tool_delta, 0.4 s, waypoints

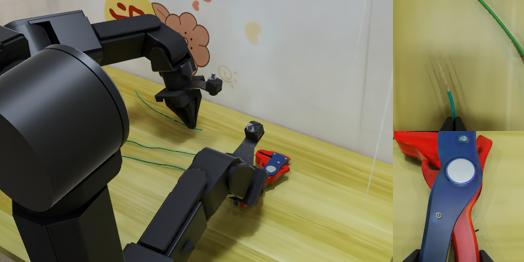R 103 706 823, 41 71 57, 82 -2 -57, 37. L -12 700 1029, 27 95 -18, -55 0 -83, 2. Camera 736, 0 57 82, 100 0 0

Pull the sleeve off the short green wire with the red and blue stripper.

R472493492493501510463 L487499519500498499498
